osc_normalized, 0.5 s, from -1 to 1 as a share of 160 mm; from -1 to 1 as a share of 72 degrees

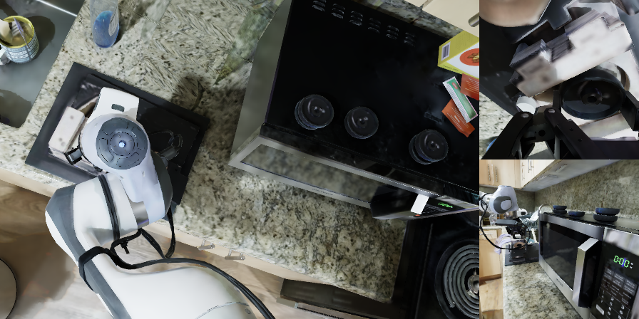R 696 270 91, 28 15 -95, -53 85 -2, 61. Camera 452 208 1006, 21 -25 -95, -5 -97 24

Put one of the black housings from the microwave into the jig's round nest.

[-0.001, 0.000, 0.001, 0.001, 0.005, -0.002, 0.51]
